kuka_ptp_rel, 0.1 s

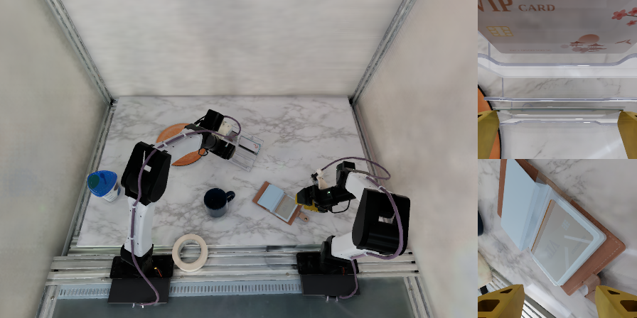R joints -12 84 37 -51 -41 -12, 198 -239 55, 6 65 -75, -7 -75 -66, 49. L joints -27 122 88 -29 1 4, 447 58 53, 39 -25 -88, -53 -85 1, 85. Camera -160 16 970, 51 -3 -86, -2 -100 2

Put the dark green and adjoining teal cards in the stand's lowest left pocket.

R: GRIP(50.3)
L: PTP_REL {A1 0.00, A2 0.03, A3 0.08, A4 -0.05, A5 0.00, A6 0.00}
L: GRIP(81.9)
